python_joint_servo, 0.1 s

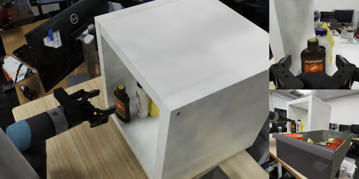R joints -197 -55 139 -252 -65 -5, 571 77 181, 97 15 -19, 15 -99 -2, 84. Camera 348 -487 847, 35 60 -72, 86 -51 0
arm.servo_j([-3.438, -0.958, 2.427, -4.397, -1.127, -0.080])
arm.gripper.move(0.084)

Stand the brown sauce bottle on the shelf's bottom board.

finish()
